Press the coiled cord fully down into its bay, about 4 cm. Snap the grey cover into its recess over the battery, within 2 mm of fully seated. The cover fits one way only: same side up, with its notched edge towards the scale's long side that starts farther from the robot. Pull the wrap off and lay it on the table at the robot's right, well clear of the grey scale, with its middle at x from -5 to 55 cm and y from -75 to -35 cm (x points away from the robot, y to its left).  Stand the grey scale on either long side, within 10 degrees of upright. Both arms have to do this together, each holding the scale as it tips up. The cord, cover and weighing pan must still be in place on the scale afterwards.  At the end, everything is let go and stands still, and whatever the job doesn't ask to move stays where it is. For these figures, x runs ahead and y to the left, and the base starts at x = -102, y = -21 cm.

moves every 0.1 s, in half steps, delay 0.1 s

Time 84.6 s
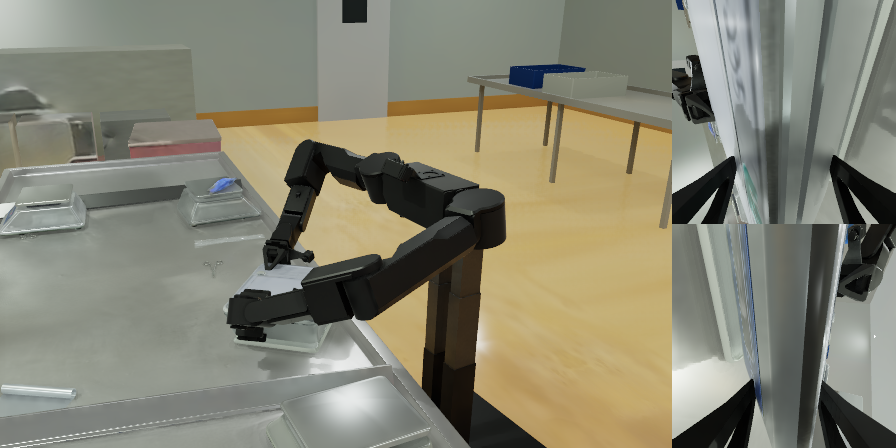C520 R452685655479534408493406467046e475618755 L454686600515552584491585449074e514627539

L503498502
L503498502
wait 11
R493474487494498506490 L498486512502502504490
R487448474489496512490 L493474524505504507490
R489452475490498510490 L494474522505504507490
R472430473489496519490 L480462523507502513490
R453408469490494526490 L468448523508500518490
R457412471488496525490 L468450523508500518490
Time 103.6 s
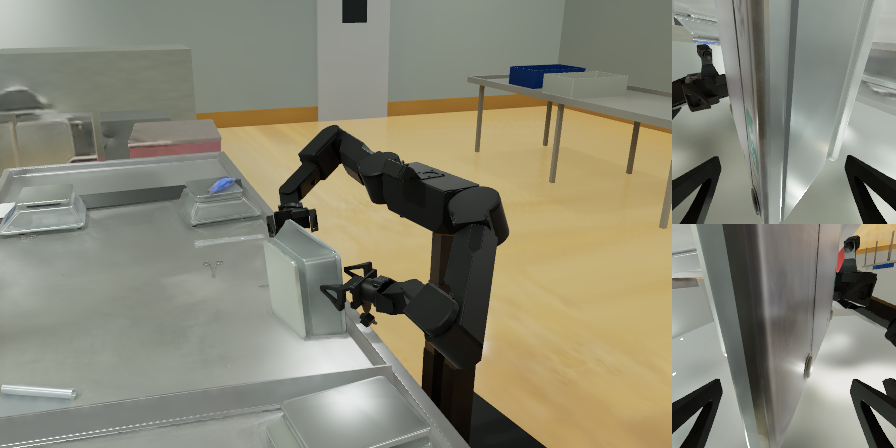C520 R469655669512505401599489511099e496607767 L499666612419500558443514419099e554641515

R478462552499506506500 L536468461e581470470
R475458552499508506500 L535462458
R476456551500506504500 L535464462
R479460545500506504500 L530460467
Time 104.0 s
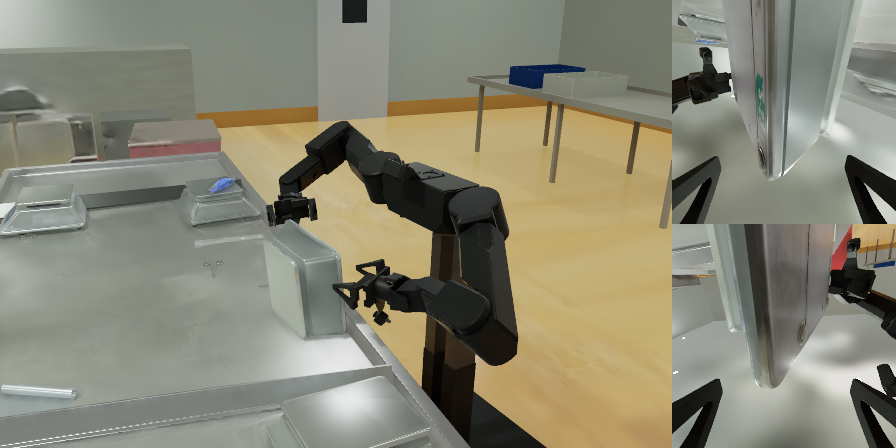C520 R468649678512504401599488511099e504604770 L507660607419500559442514420099e567636510

R477460540501506507500 L526462466
R484474528499506506500 L515476478e553480491
R483484513499506506500 L503490486e532494495
R490494506 L497496489
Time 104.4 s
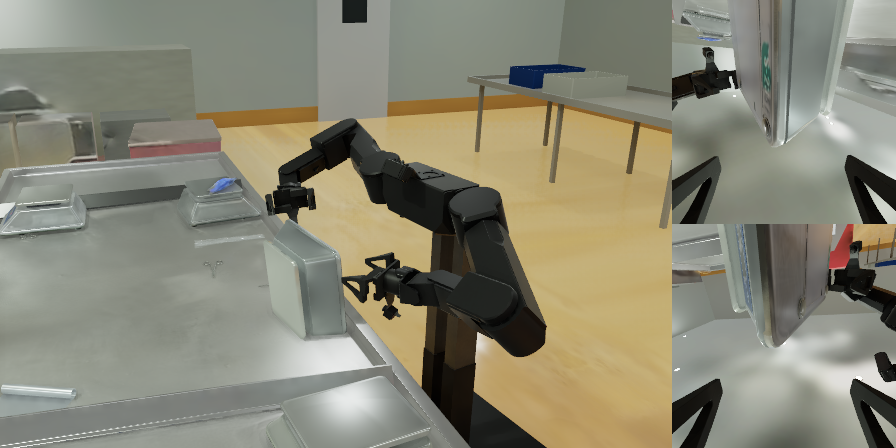C520 R467644683510504401599489510099e508602771 L510655603419500558442512419099e575631508

R492496507 L499502490
R492494507 L499502490
R490494506 L499502490
R493496505 L498502492
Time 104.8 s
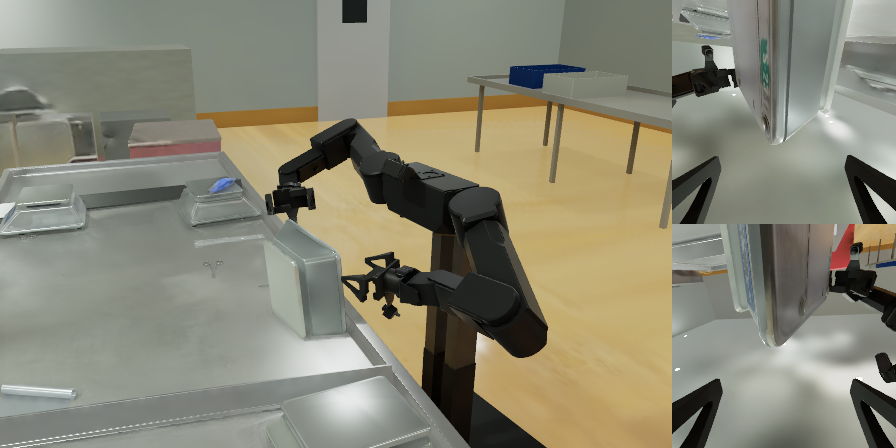C520 R466644683510505401599490509099e508602771 L510655603418500558443512419099e576632508

R495496504 L499502495
L500502496
L499502497
hold
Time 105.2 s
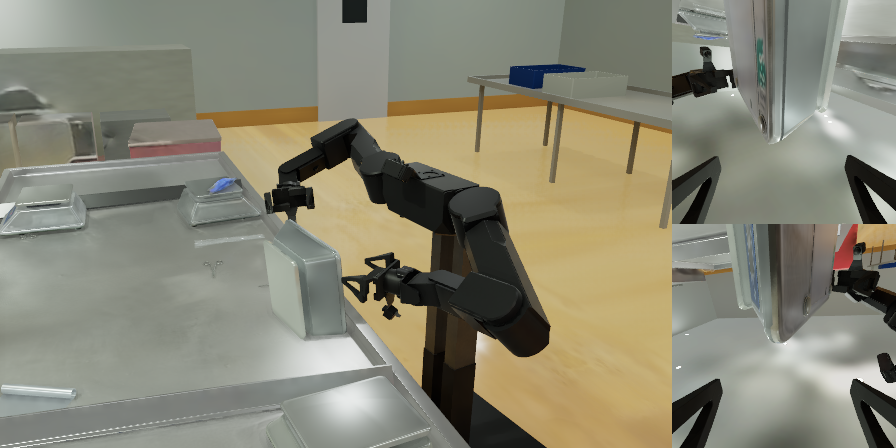C520 R466644683509505400599491508099e509602771 L510655602418500557443512419099e577631508

hold
hold
hold
hold
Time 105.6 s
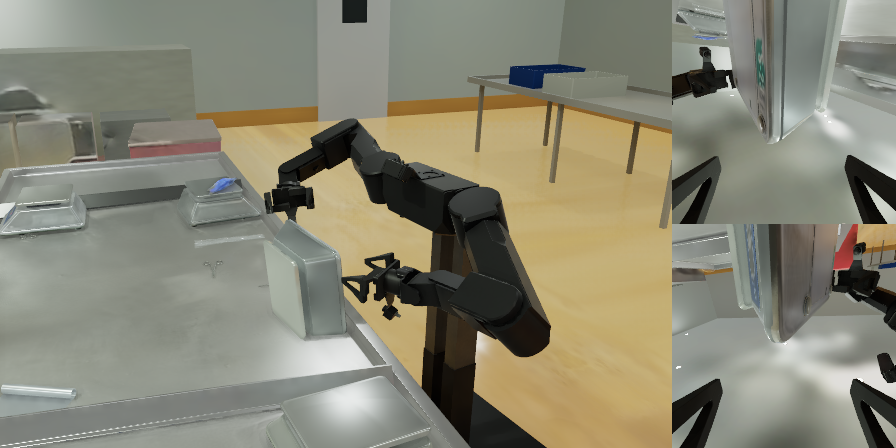C520 R466644683509505400599491508099e509602771 L510655602418500557443512419099e577631508

hold
hold
hold
hold
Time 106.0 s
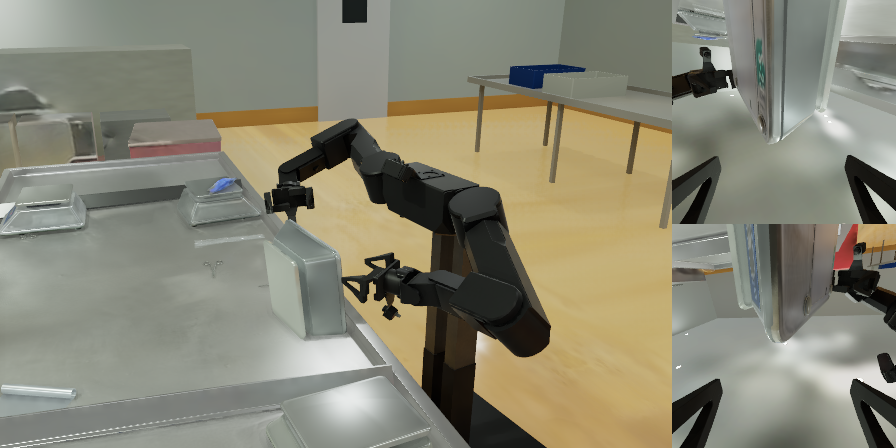C520 R466644683509505400599491508099e509602771 L510655602418500557443512419099e577632508

hold
hold
hold
hold
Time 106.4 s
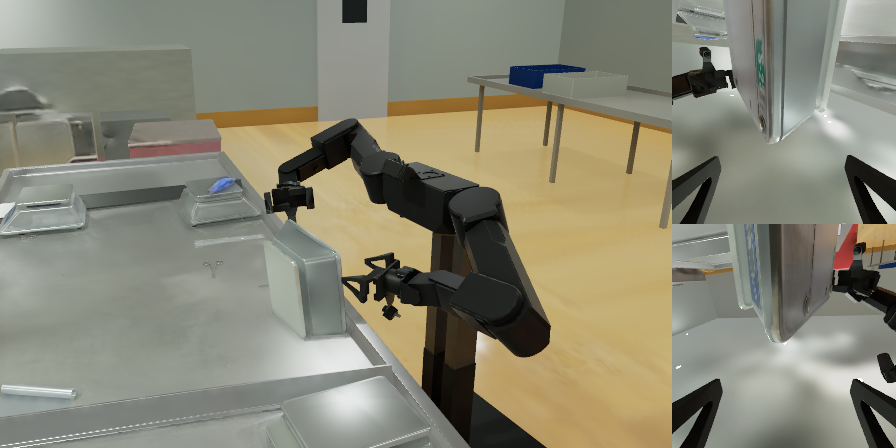C520 R466644683509505400599491508099e509602771 L510655602418500557443512418099e577632508

done
